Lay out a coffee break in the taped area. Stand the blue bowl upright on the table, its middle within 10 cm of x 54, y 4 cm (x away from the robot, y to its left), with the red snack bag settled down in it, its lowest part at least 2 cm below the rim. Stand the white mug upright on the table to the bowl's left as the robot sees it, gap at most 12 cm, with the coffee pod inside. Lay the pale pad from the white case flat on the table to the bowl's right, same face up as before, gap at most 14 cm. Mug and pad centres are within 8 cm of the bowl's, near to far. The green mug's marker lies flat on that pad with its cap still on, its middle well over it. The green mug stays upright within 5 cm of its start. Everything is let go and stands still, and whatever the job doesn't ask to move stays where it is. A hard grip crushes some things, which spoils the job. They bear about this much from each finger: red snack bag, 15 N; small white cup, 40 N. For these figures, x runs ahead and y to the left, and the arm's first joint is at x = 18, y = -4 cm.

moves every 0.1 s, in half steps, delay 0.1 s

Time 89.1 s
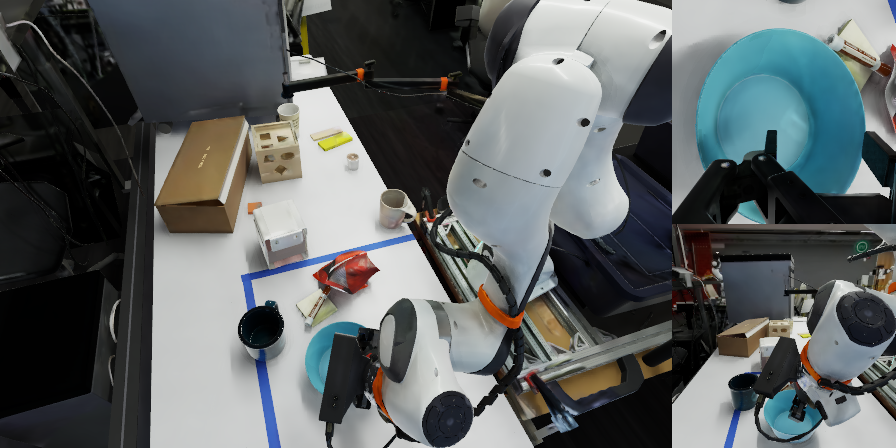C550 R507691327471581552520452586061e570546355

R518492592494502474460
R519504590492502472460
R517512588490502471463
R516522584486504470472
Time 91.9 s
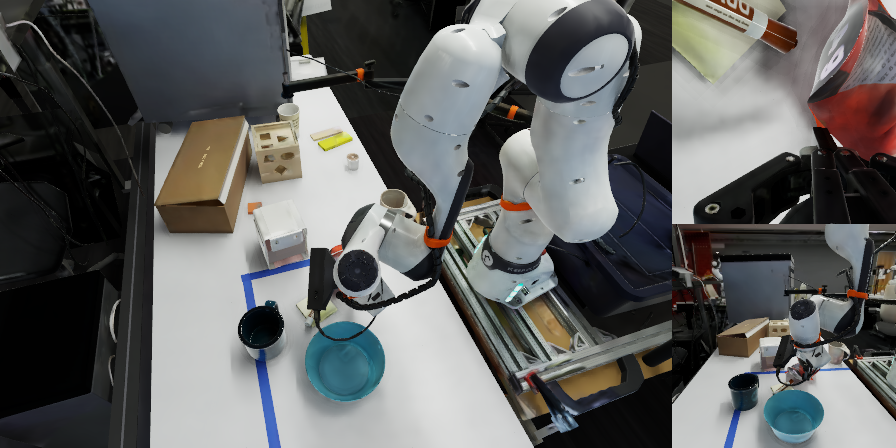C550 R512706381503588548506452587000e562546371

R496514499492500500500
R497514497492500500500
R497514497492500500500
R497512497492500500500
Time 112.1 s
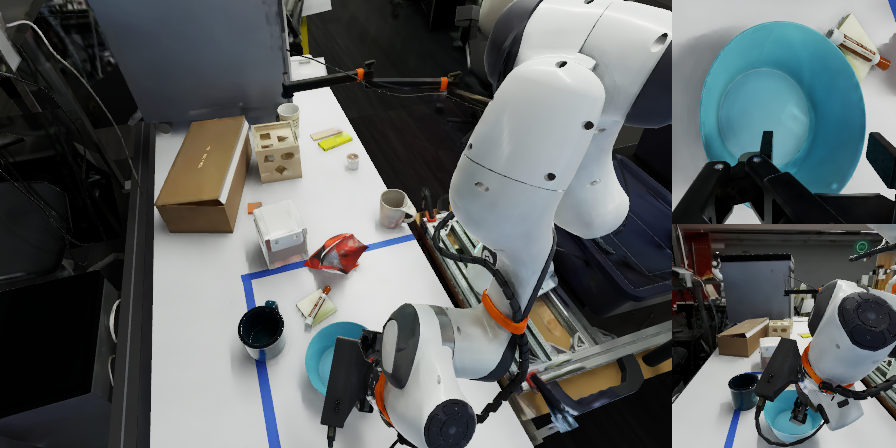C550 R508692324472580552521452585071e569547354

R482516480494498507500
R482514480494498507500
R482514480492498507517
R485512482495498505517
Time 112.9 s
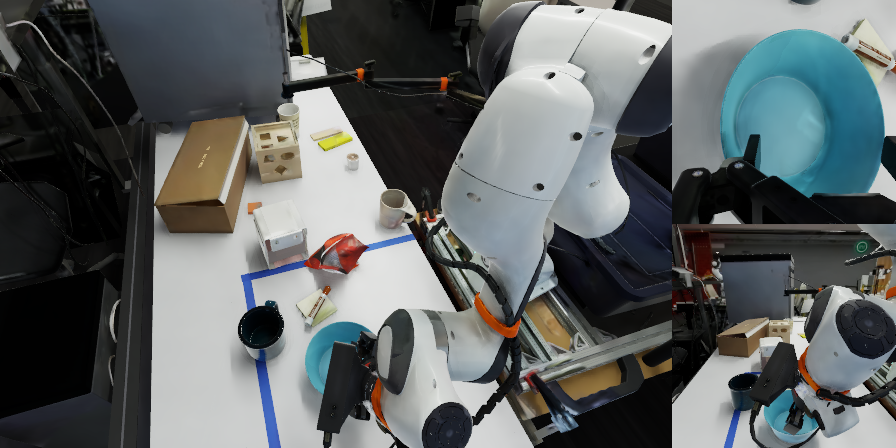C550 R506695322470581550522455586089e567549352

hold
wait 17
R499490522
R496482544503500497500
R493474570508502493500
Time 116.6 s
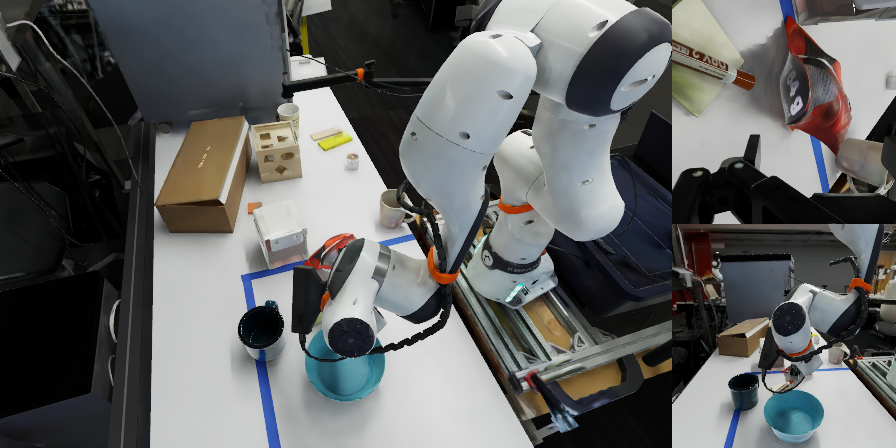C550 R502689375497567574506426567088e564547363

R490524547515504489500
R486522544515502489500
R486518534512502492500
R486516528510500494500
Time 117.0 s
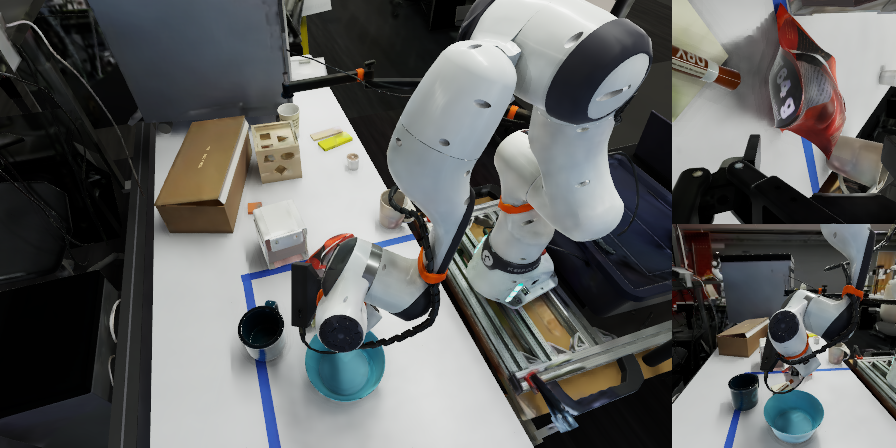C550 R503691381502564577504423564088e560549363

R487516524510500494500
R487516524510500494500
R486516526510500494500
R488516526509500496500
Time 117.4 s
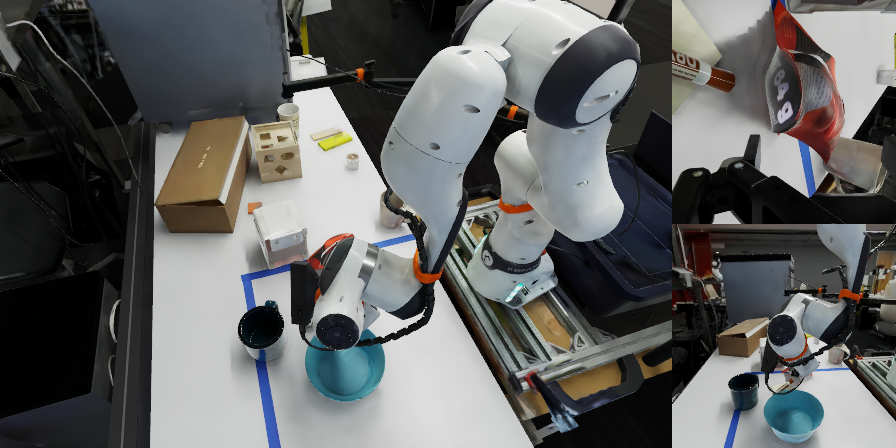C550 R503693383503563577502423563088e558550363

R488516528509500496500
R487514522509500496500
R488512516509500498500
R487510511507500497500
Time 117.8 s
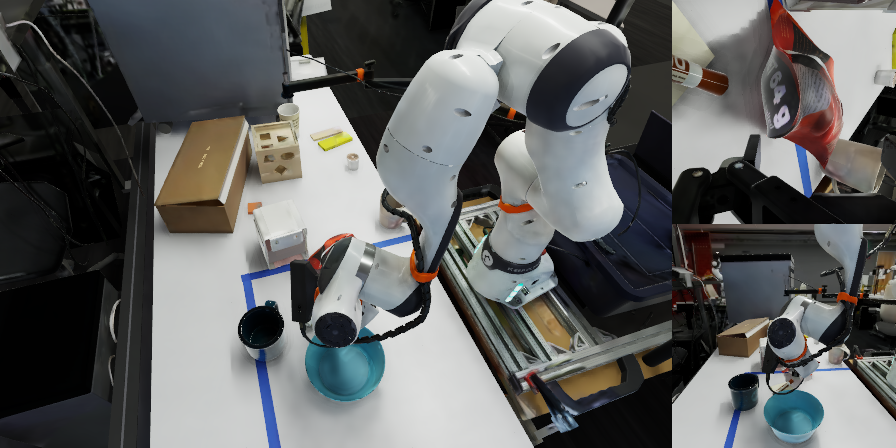C550 R503694386504562578501422562088e557551363

R486508509507500497500
R486506509507500497500
R486506509507500497500
R490508508506502499500
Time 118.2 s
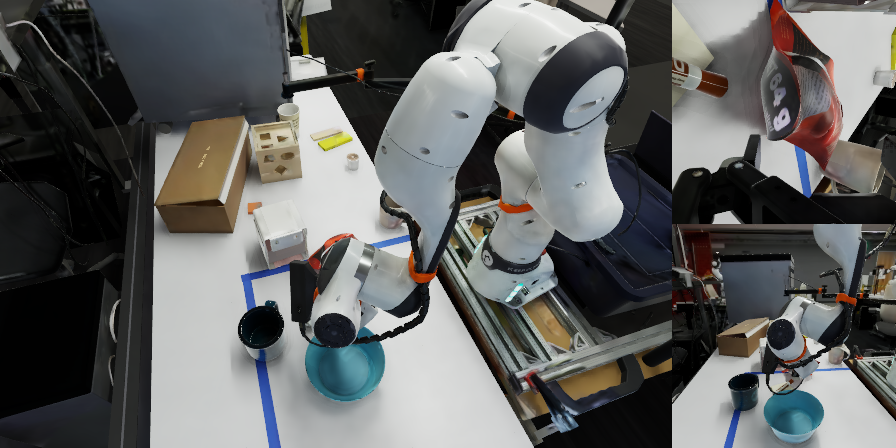C550 R502694386504561579501421561088e556551363

R493506505
R498504502
hold
hold
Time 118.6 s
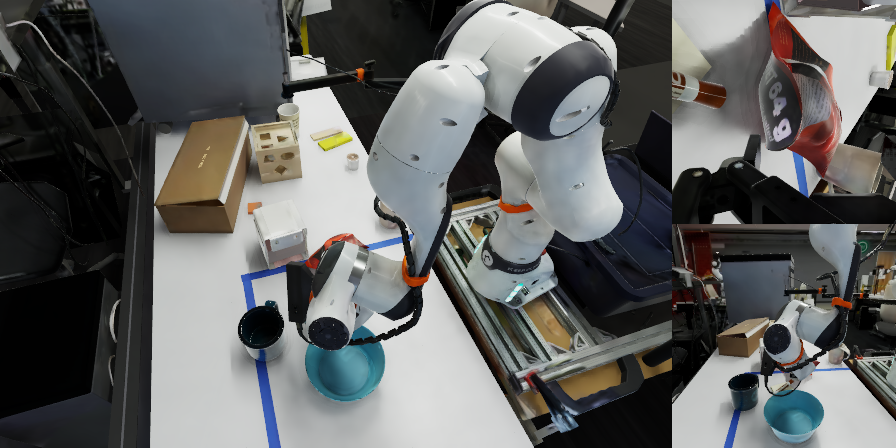C550 R501695387505559580500420560088e554553362

R503496497
R503496497
R502496498
R502496500
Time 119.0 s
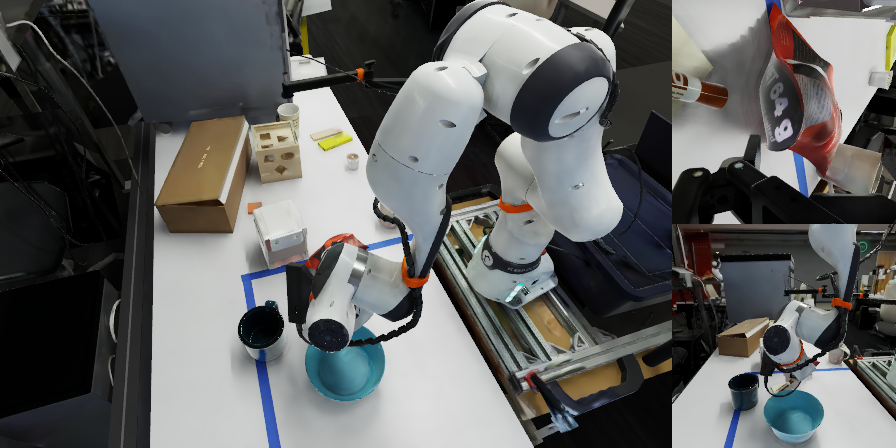C550 R501695387505559580500419559088e554553362

R502496500
R502496500
R502496500
R502496500
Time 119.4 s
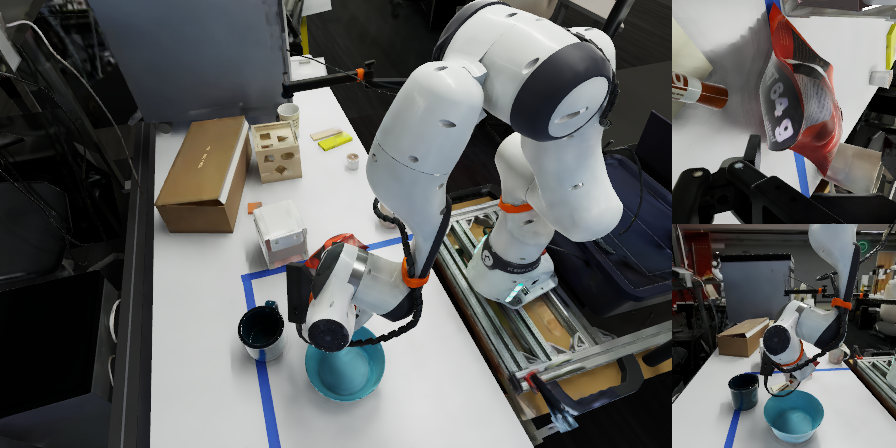C550 R501695387505559580501420559088e553553362

R506510510499498504500
R510524519501498506500
R513538532501500506500
R515548536
R511554533
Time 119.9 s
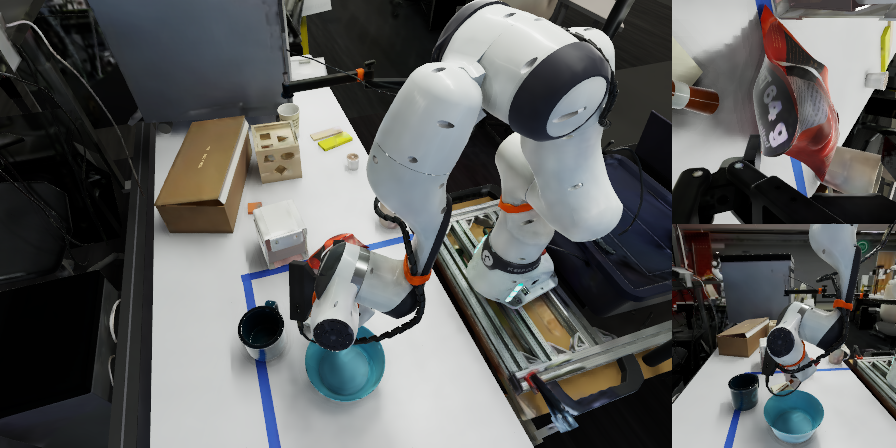C550 R501696390503557582503418557088e553554362

R507548524
R505544522494500501500
R504540517494500501500
R504538517494498501500
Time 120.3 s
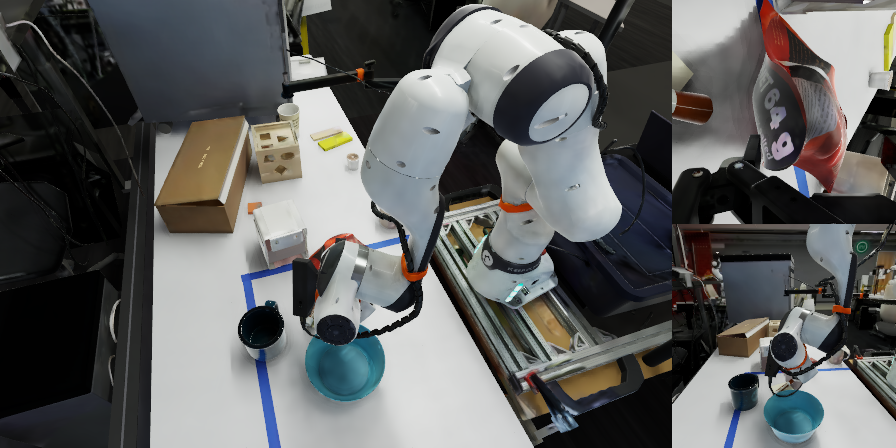C550 R502700394503557582504418557088e551555363

R505534513
R505534513
R505532513
R505534515
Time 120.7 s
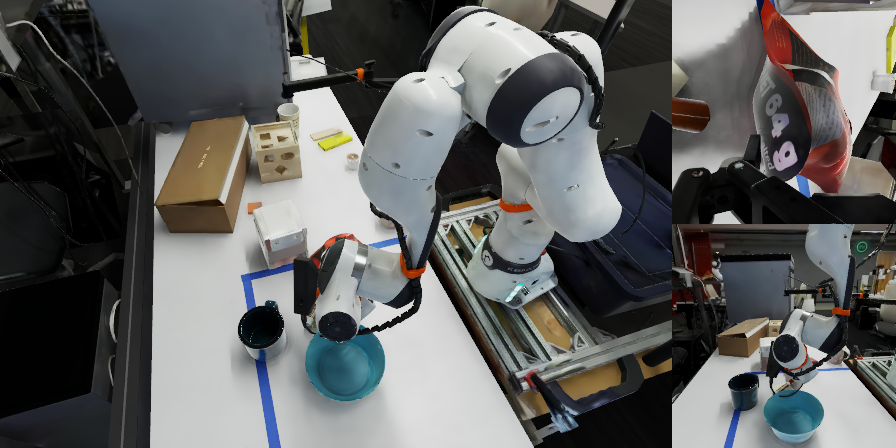C550 R502702396502557582504418557088e549556363

R505532513
R506530510
R505526505
R506524501
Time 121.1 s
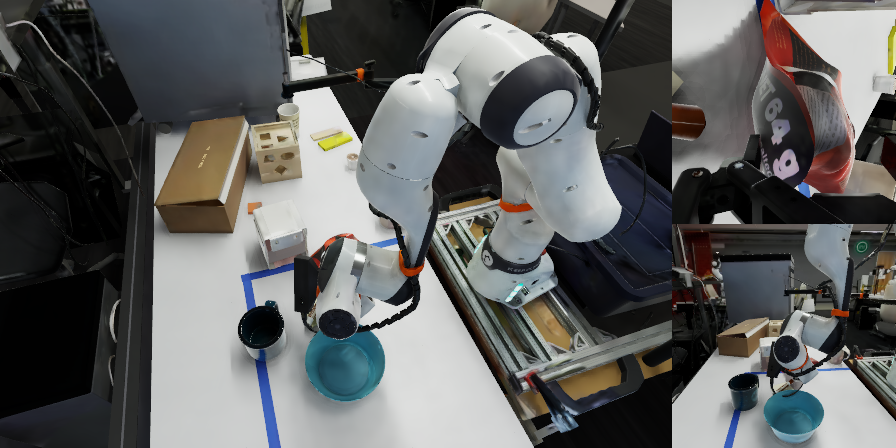C550 R502703398502557582504418557088e549557364

R504522501
R506518501
R504512501
R502506498
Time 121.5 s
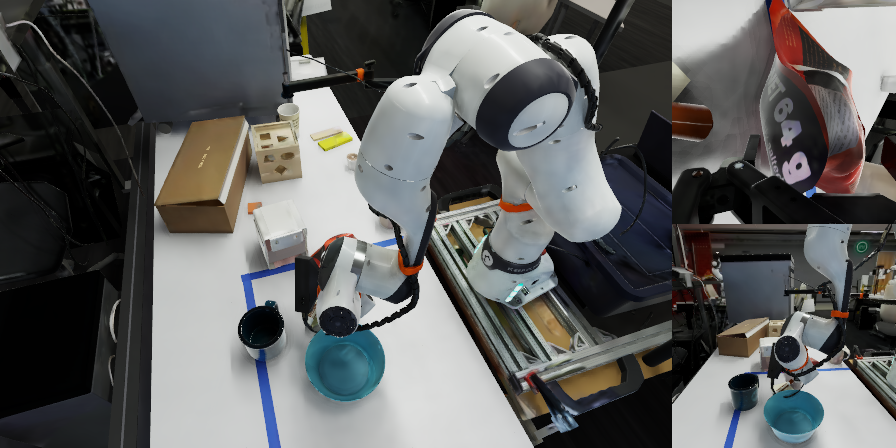C550 R503705398502559581504419559088e548558364

hold
R499498496
R498496498
hold
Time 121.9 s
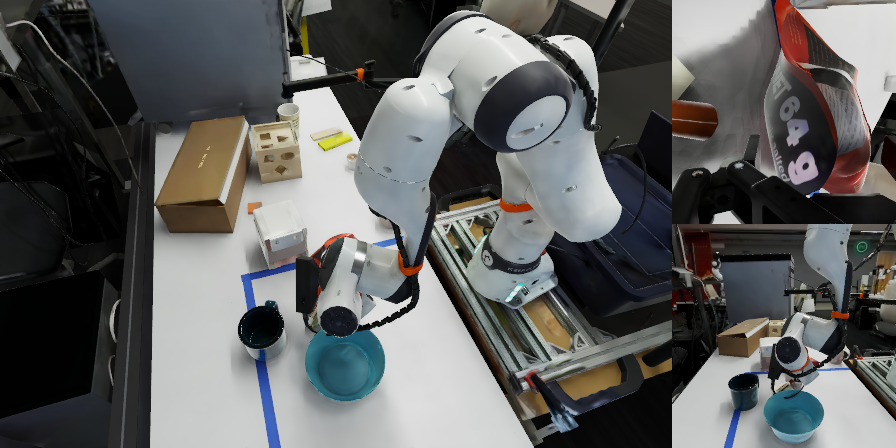C550 R503706398502560580504420559088e547558364

hold
hold
hold
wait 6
R500498500500502500481
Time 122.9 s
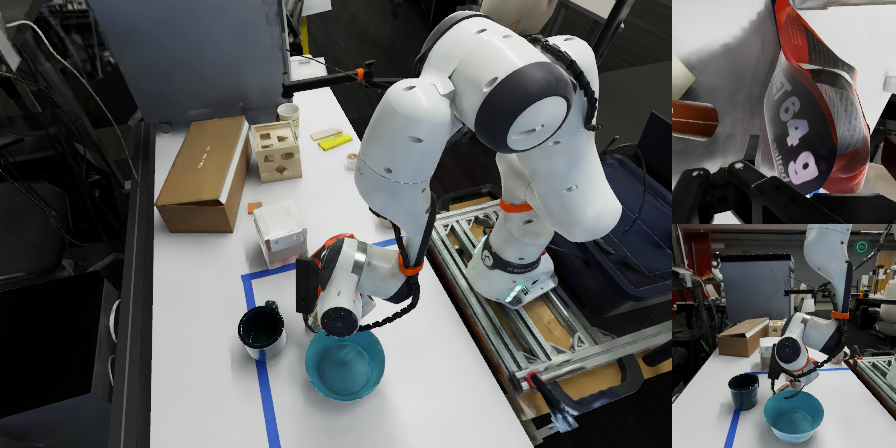C550 R503706398502559580504420559088e548558363

R500498500500502500481
R500498500500502500484
R500498500500502500494
hold
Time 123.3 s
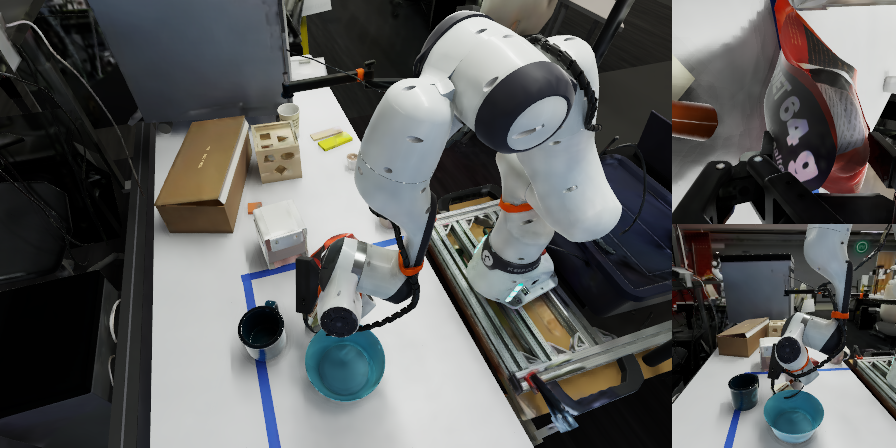C550 R503706398502559580504420559070e548558363

hold
hold
hold
hold
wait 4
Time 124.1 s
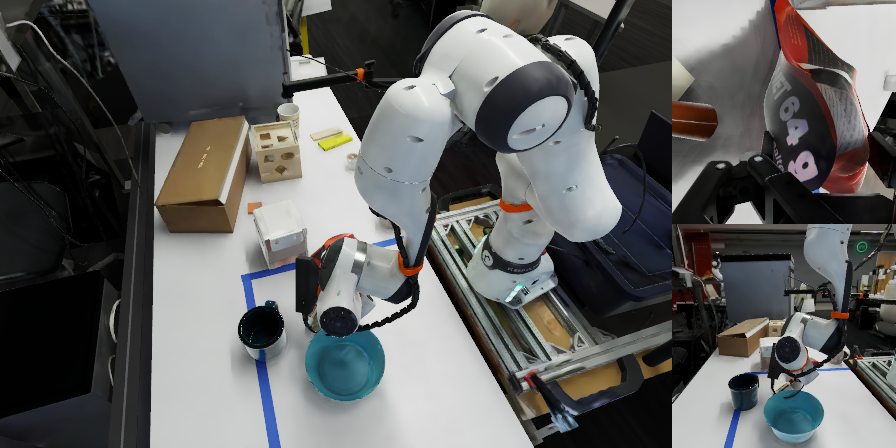C550 R503706398502560580504420559070e548558363

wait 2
R502484498
R503468495
R505446485
R510428475
R513418460
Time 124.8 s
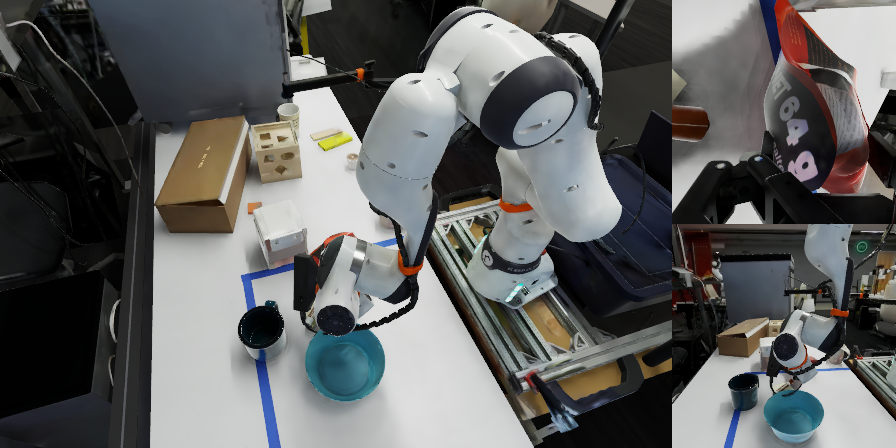C550 R502703397503560580506420559070e550556364

R516414448
R516416438500494498500
R518422430500494498500
R517428426503494497500
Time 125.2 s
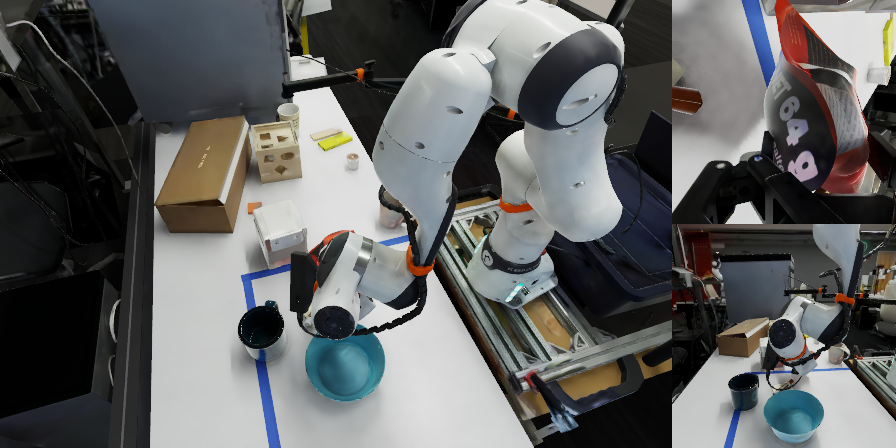C550 R502691388503560580506420560070e558550364

R517434426503494497500
R513440423503496497500
R508444420
R505450415
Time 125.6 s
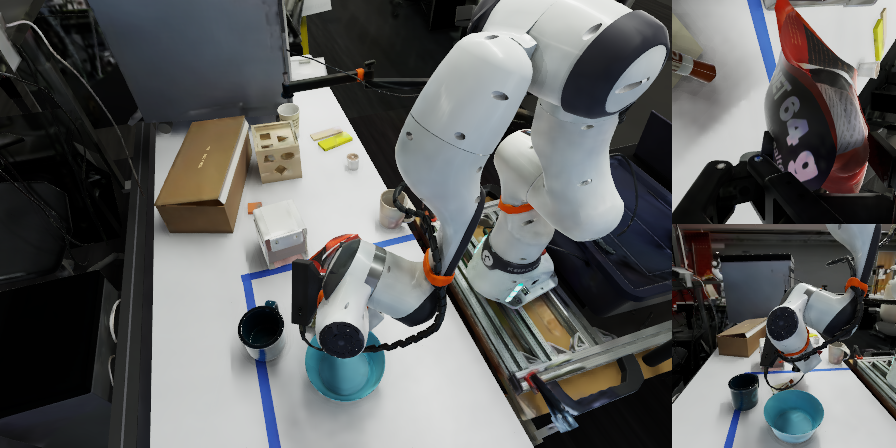C550 R505683379503560580506420560070e564547362

R501454412
R502460410498496500500
R500464408495494503500
R500470406488494508500
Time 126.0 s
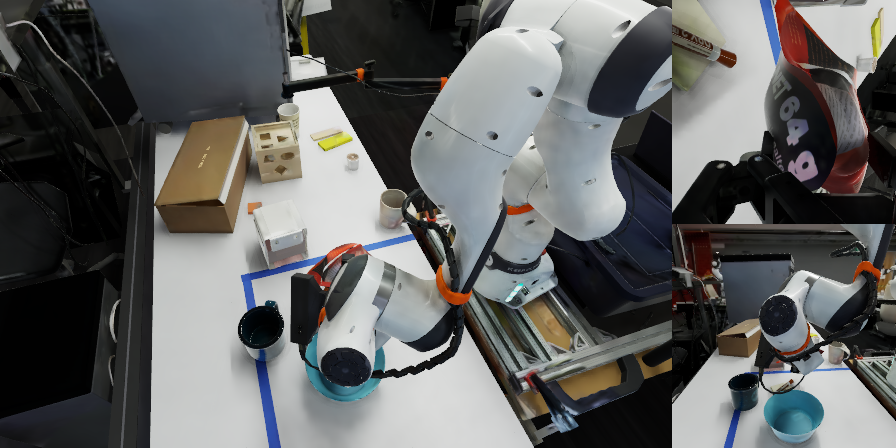C550 R505677366502561579506421560070e567546360

R502472406483494513500
R503478404478494518500
R503484402472494523500
R504494400467494528500
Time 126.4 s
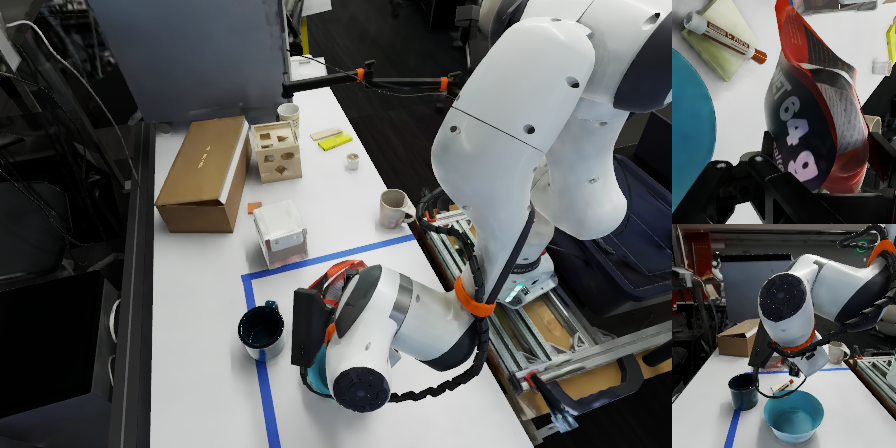C550 R506673350496568573509427568070e572544360

R506500401465494529500
R511508404467492529500
R515514405467492529500
R517522407469492528500
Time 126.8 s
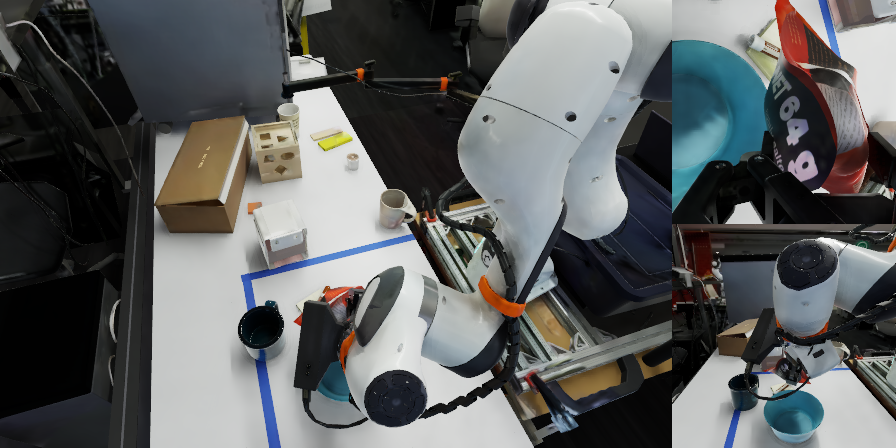C550 R505673337486577563515439578070e576542360

R514526409472492526500
R510540428479494522500
R504554446484494517500
R501566467489494512500
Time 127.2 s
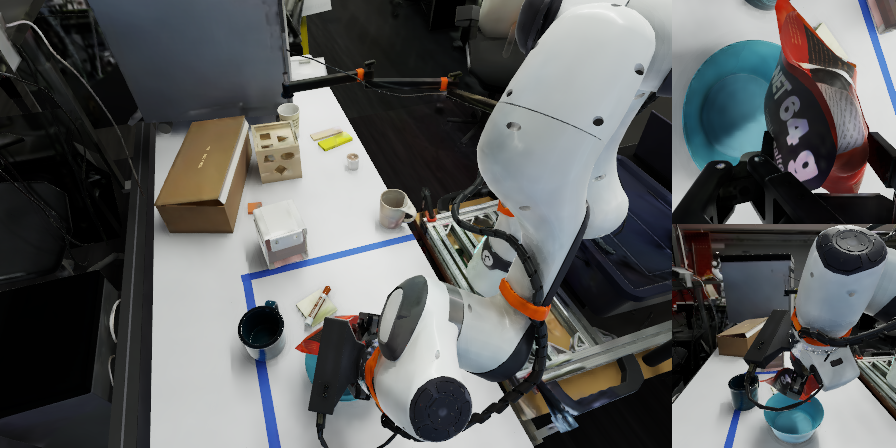C550 R507676325477582552519452585070e578542360

R498574479494496507500
R499568487497496505500
R496562489
R494554488497496503500
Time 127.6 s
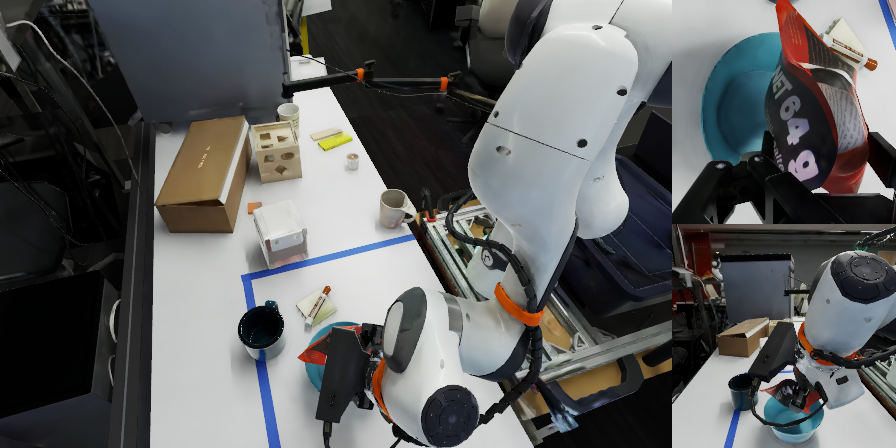C550 R508684323474583550520454586070e575543357

R492546488497496503500
R490538488497496503500
R489536485497496503500
R489534485497496503500
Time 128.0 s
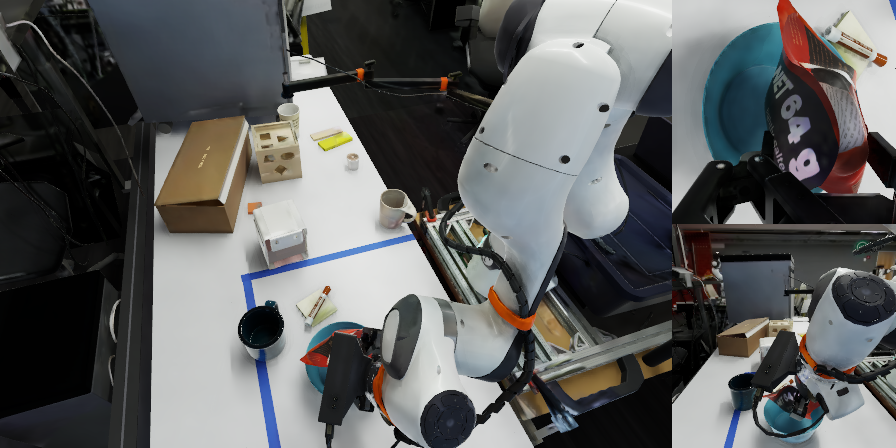C550 R509688323475583550520454586070e572545356

R487536485497496503500
R487538485497496503500
R487532485497496503500
R489528485495496503500
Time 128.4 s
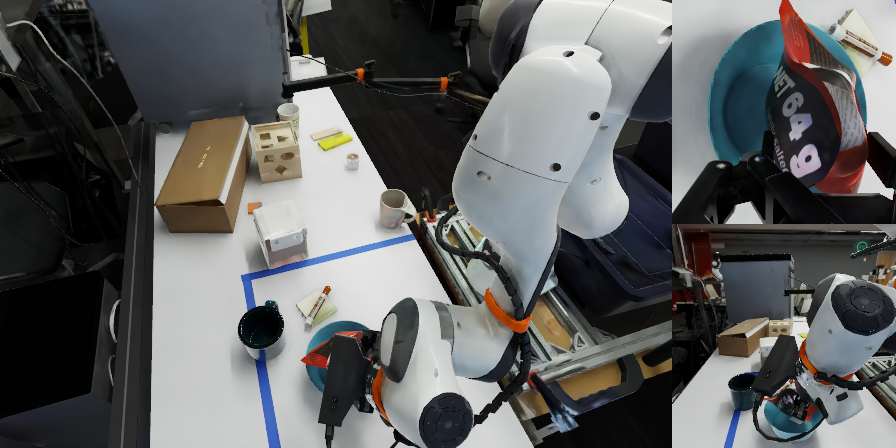C550 R509690323474582550521454586070e570546355

R489524485495496503500
R489520485497496503500
R491520486497496503519
R491520486497496503519
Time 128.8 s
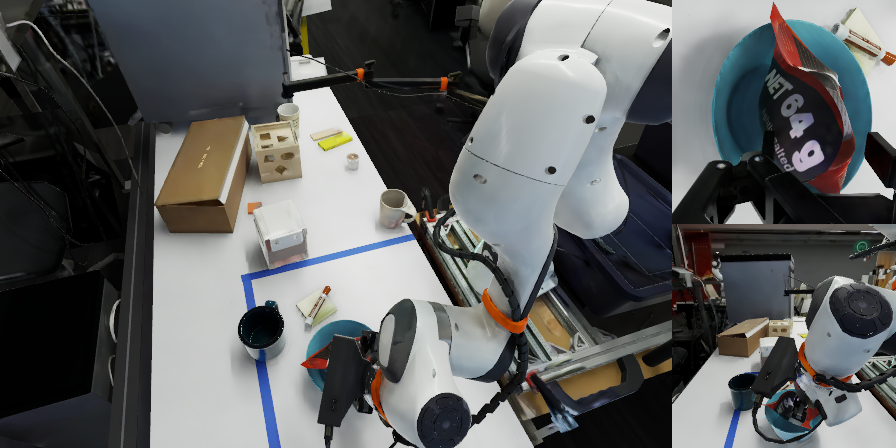C550 R508691323474583550521454586071e569546354

R493518486498496502516
R496514491498498502507
R497506493
hold
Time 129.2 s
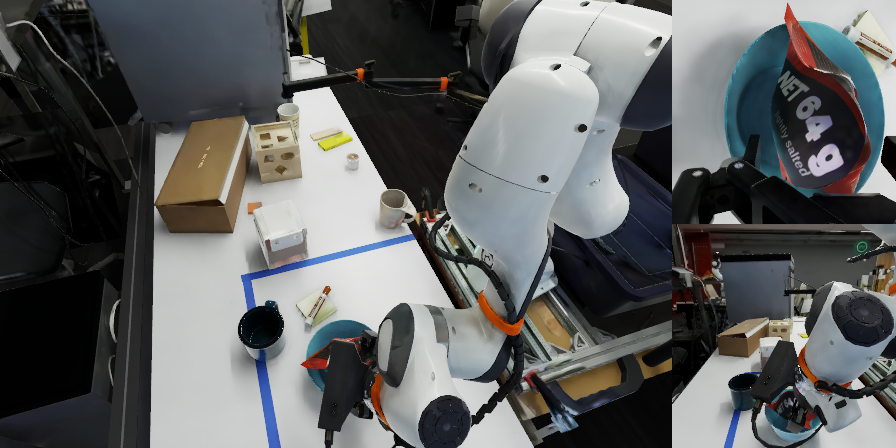C550 R507694322473583549520455587088e568547353

hold
R500496500
R502496502
R502496502
R502496502
R502496502
R502496502
R502496502
R502496502
R502496502
R502496502
R502496502
R502498502
R502498502
R503500503
R503500505
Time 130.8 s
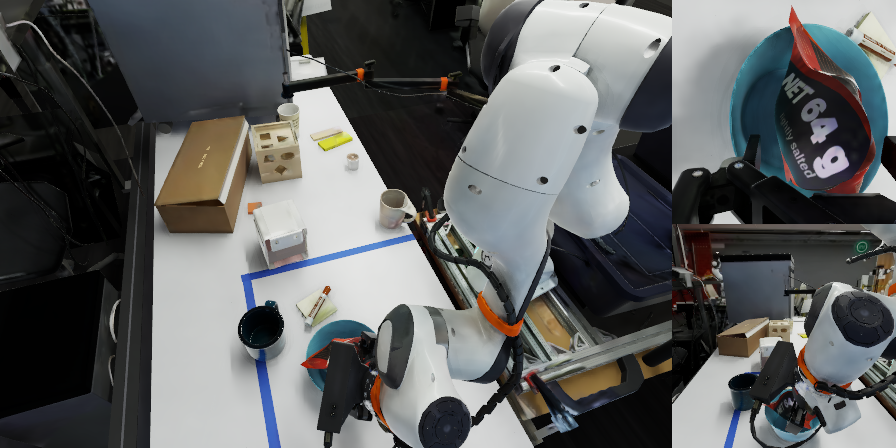C550 R507694321472583548520456587088e568547353

R503500505
R503500503
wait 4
R504482493
R507466485
R519430469
R530402457
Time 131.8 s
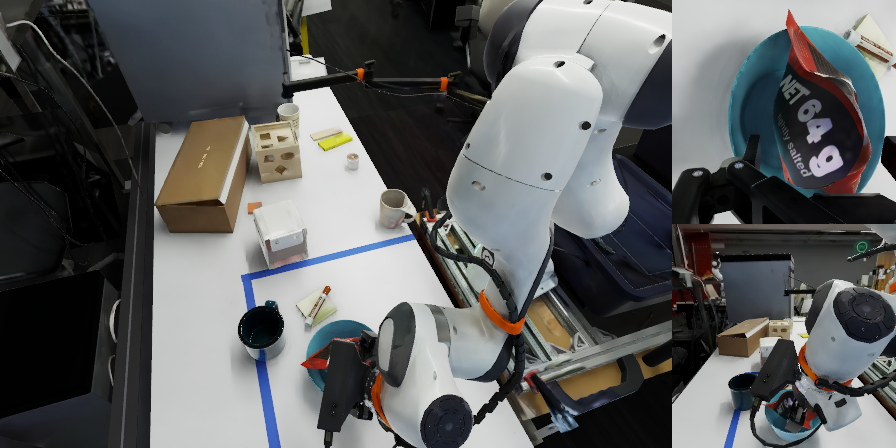C550 R507692320472583548520457588088e570546354

R536376465503504497500
R536362475502508498500
R525388518502514498477
R516420555500518498477
